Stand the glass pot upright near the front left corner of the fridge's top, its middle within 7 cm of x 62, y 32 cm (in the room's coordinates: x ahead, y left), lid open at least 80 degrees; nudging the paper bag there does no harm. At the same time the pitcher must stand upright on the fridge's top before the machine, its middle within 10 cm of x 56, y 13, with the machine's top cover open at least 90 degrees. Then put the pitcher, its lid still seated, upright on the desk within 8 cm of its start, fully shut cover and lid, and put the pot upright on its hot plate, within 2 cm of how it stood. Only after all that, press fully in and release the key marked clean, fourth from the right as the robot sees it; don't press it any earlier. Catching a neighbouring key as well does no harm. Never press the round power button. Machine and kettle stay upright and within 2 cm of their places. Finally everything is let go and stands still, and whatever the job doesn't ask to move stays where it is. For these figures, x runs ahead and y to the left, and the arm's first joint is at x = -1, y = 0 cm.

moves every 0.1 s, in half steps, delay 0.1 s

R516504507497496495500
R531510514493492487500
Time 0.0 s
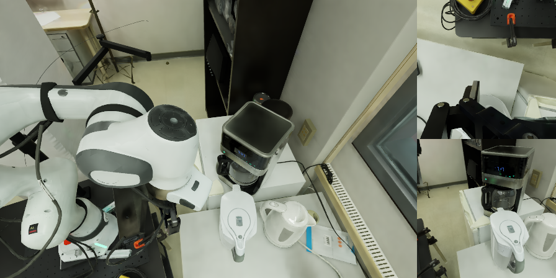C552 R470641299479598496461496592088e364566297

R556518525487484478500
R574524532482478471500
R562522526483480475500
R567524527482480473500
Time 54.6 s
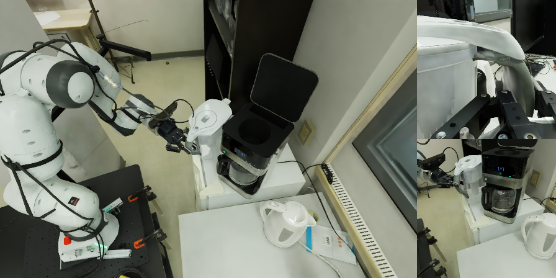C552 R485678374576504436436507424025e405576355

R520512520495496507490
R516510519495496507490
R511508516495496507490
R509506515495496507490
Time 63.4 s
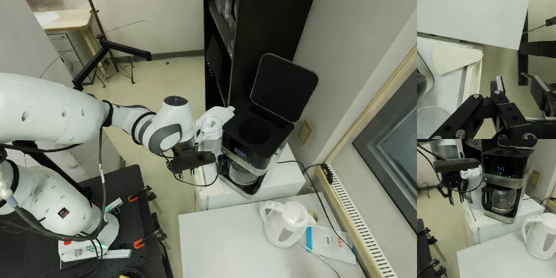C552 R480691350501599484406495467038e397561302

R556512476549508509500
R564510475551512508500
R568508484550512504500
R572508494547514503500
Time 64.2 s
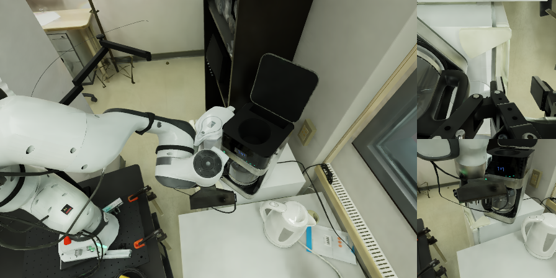C552 R497691348495592539401500487038e405562302

R559510490524506499500
R553508489520504498500
R546508495518502498500
R542508494518504500500
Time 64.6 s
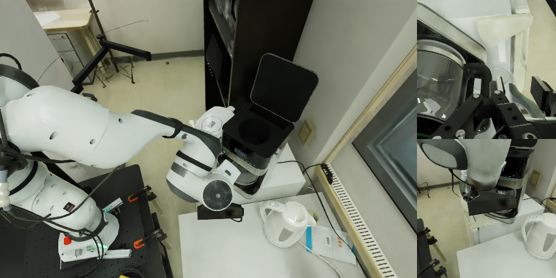C552 R504691348497584554400500494038e412564311

R538508488515502501500
R535510483512502500500
R531508482510502500500
R527508484510502500500
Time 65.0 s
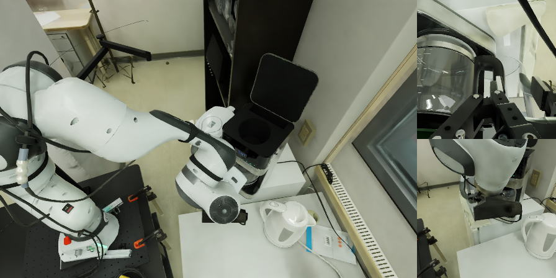C552 R509691348498579562400499499038e416565319

R526508487512502500500
R522508487510500498500
R516508489505498497500
R510508490
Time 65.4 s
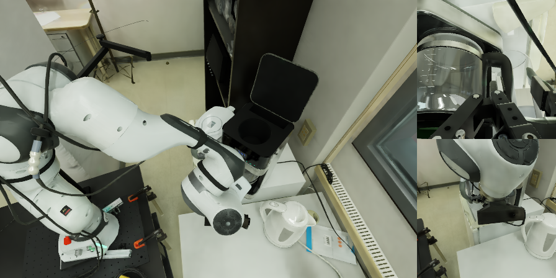C552 R511691347500575566400498501038e420567322

R507506493
R505506493
R503506493
R503506493
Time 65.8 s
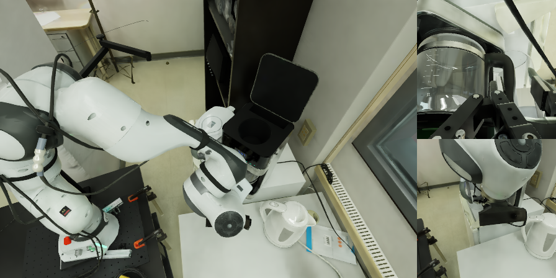C552 R512692347500574567400499501038e421568323

R501504496
hold
hold
hold
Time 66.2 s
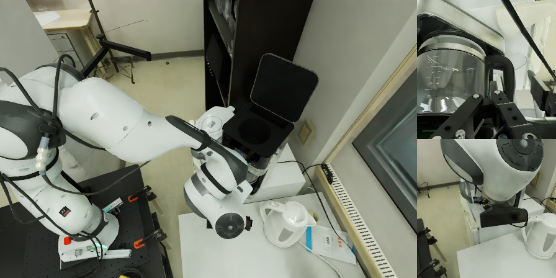C552 R512692346499575567400500499038e422568324

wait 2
R499508516502496502500
R498516533504492501500
R497530556506486501500
R498544570506482501500
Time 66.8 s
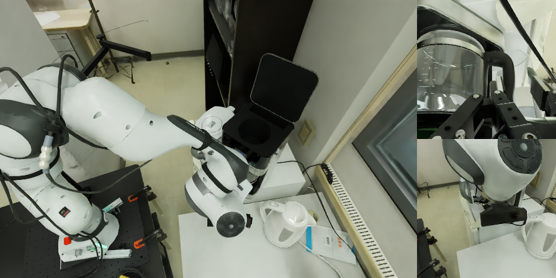C552 R512693351497572569400500496038e423570326

R500544561504482501500
R499542557502484502500
R502536551500488502500
R502526542502490500500
